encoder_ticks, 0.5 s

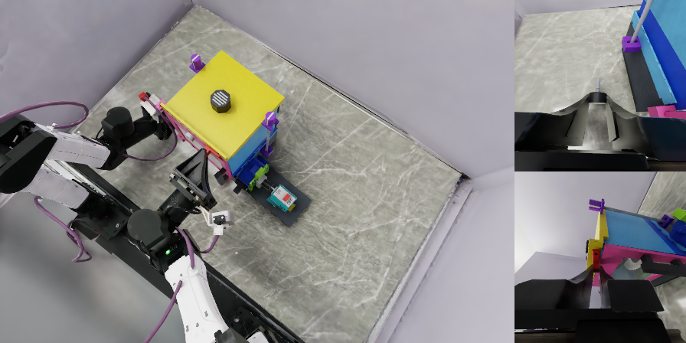R joints 72 98 58 42 77 76, 282 56 280, 100 -8 1, -1 -20 -98, 13. L joints 4 94 16 58 12 5, 365 296 51, 93 -16 -34, -18 -98 -1, 33. Camera 201 -149 883, 20 15 -97, 58 -81 0
2865,3168,2711,2531,2924,2915,13,2092,3119,2234,2705,2189,2110,33

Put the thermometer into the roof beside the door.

2867,3168,2738,2484,2928,2566,0,2126,2752,2208,2349,2246,2030,20
